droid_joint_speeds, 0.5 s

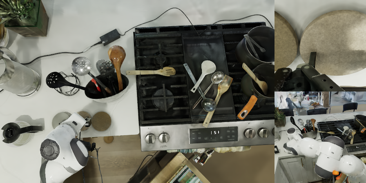R joints -110 -40 113 -112 33 141 30, 668 62 17, 27 -22 -94, 64 77 0, 68. Camera 422 -114 942, 16 -15 -98, -69 -73 0

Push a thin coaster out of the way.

[0.04, 0.02, -0.05, 0.01, -0.04, -0.04, 0.02, 0.03]
